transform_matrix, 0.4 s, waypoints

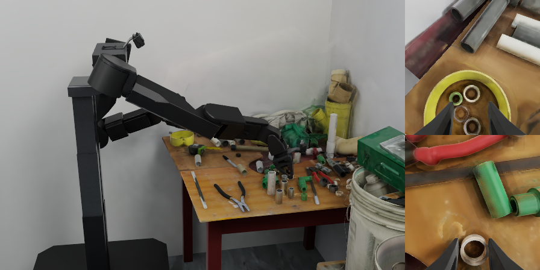R 662 -134 17, 41 -16 -90, -36 -93 0, 29. L 286 325 77, 55 45 -70, 63 -77 1, 34. Camera 84 -1758 797, 13 93 -34, 99 -14 0
right matrix: 0.834 -0.363 0.415 0.662 -0.325 -0.932 -0.162 -0.134 0.445 0.001 -0.895 0.017; gripper: 0.029
left matrix: 0.539 0.635 0.554 0.286 0.450 -0.773 0.448 0.325 0.712 0.008 -0.702 0.077; gripper: 0.034

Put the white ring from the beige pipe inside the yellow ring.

right matrix: 0.834 -0.365 0.413 0.662 -0.326 -0.931 -0.165 -0.134 0.445 0.003 -0.896 0.017; gripper: 0.022
left matrix: 0.539 0.636 0.553 0.286 0.451 -0.772 0.448 0.325 0.711 0.008 -0.703 0.077
